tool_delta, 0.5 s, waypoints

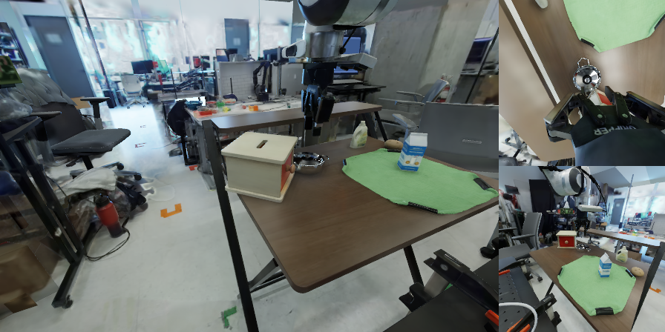R 165 165 528, 1 100 1, 9 1 -100, 54. Camera 288, -1 46 89, 100 3 0

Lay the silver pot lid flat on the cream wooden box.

R498489506498499493501
